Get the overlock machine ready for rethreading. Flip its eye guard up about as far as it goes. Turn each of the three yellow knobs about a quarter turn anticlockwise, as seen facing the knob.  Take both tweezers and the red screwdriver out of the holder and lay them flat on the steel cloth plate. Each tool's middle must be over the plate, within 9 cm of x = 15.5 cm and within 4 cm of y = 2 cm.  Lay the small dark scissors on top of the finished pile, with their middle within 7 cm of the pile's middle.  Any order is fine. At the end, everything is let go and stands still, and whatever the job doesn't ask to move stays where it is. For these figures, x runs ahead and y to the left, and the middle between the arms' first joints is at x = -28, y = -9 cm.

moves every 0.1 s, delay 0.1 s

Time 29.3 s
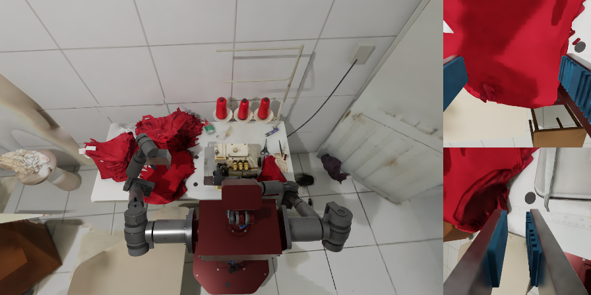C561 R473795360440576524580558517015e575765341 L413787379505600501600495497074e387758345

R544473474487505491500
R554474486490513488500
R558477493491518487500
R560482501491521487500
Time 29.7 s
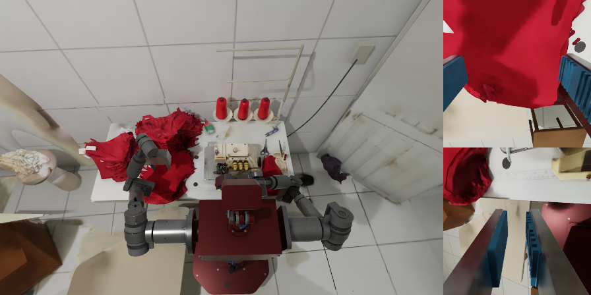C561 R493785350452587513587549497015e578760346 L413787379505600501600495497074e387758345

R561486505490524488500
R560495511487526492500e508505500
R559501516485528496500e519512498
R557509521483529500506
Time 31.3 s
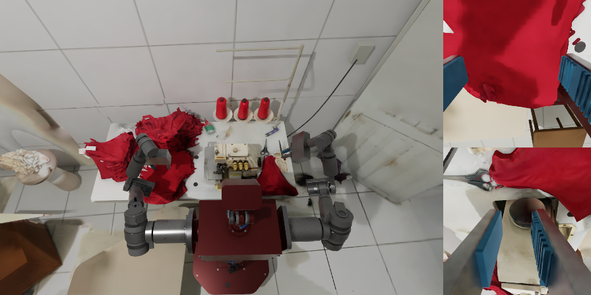C561 R580789400453587516480507402023e620765342 L413787379505600501600495497074e387758345

R511522545497522506500
R504518533498516504500
R501512522498510503500
R500506511499504501500
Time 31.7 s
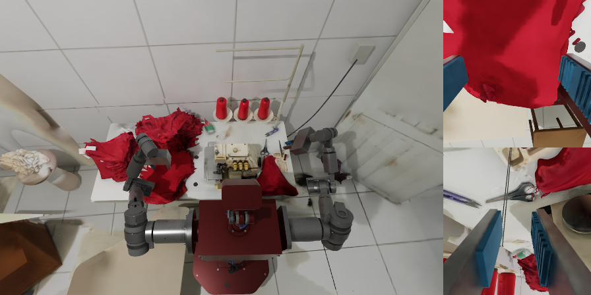C561 R586796417453584526452500412023e620764342 L413787379505600501600495497074e387758345

R500501503
hold
Re496502500
Re496503500
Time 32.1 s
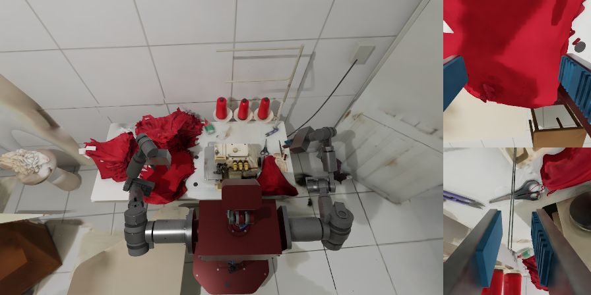C561 R585797418453584527450500413023e619764343 L413787379505600501600495497074e387758345

hold
hold
hold
R496510504499501501500
R491519508
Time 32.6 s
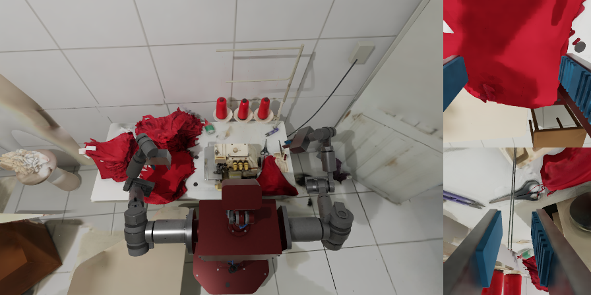C561 R585798419453584526450499413023e618764343 L413787379505600501600495497074e387758345

R489522509499501501500
R489523509498501501500
R493513505499500501476
R497503502500500500476
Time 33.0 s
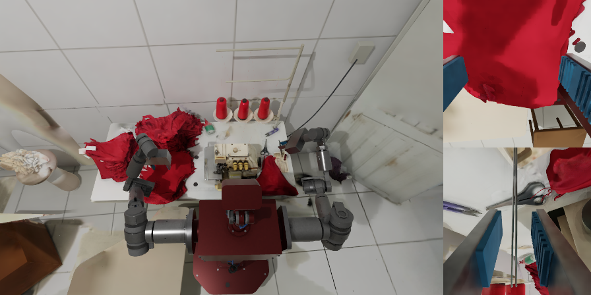C561 R581807422452584525449496414014e615765343 L413787379505600501600495497074e387758345

hold
hold
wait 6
R497491501
R495483503
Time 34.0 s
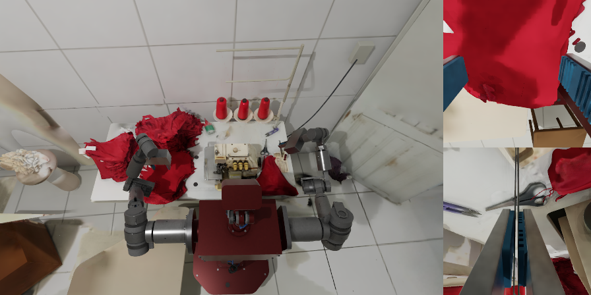C561 R581806423452584525448497414004e614764344 L413787379505600501600495497074e387758345

R490473502501497499497
R486465499502495498497
R480469483507488494497
R477477467512481490497
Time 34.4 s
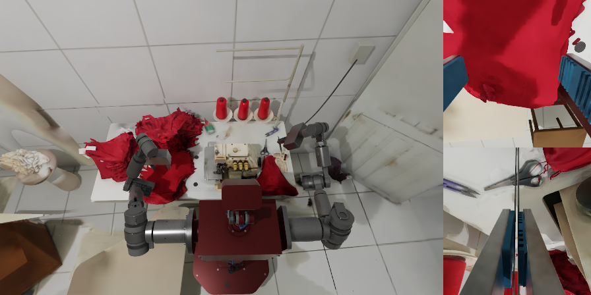C561 R576794422453585526453501412004e612761347 L413787379505600501600495497074e387758345

R474486453513476488497
R472490445513473487497
R471494443510472488497
R470496443506472489497e481510495
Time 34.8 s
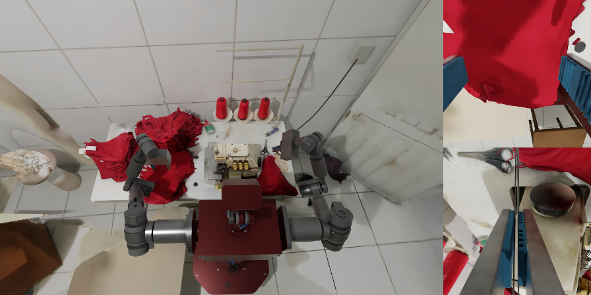C561 R565787402459587526489524403004e610767343 L413787379505600501600495497074e387758345

R468498443501472491497e474505501
R466500444497473493497
R464498446497472493497
R461496448499471493497
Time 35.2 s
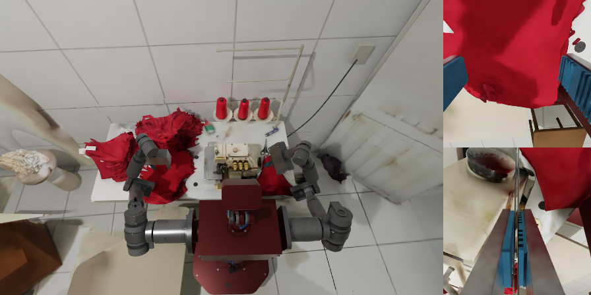C561 R551787378463592510532523408004e600769342 L413787379505600501600495497074e387758345

R456492455505471493497
R452489460511470493497
R447487466516469494497e470478512
R444486472519469496497e473474512
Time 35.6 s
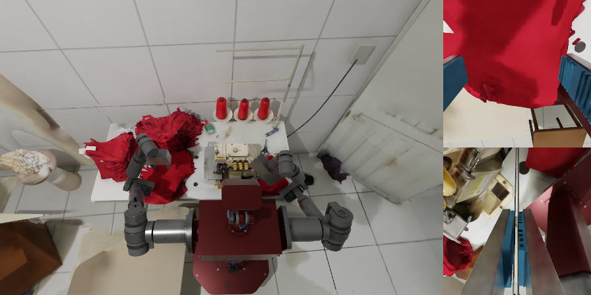C561 R531783359470595505570526433004e585765345 L413787379505600501600495497074e387758345

R441493480518469502497
R437499484517470507497
R438509492514474513497
R437516497512476516497
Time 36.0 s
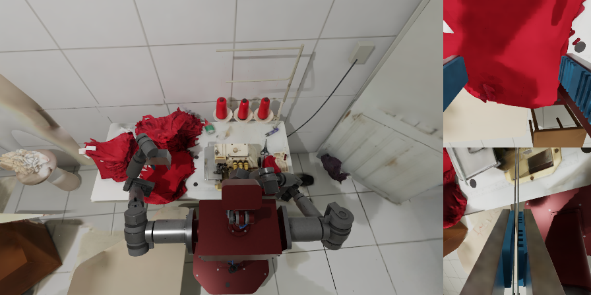C561 R506781351460590515588543479004e578760346 L413787379505600501600495497074e387758345

R443524507511482517497
R445529513509486519497
R462528528512497512497
R477525539515508505497
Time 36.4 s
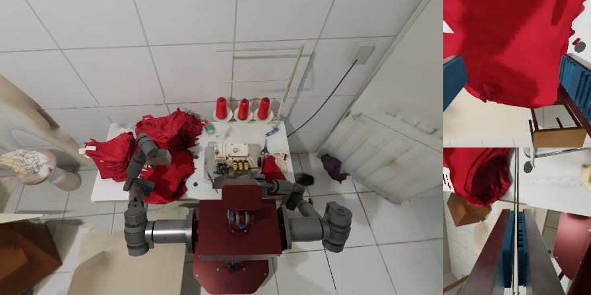C561 R482791355435574516576564509004e583770339 L413787379505600501600495497074e387758345

R490517543517514499497
R499513543516517495497
R501509533512513496497
R501508522508508497497
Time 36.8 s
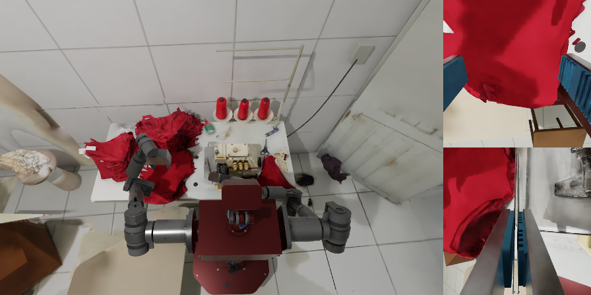C561 R478798373443568545579561507004e580773335 L413787379505600501600495497074e387758345

R501510513505504498497e499497503
R500513507503502499497e503498504
R500508504501500499514
R500502502500500500511
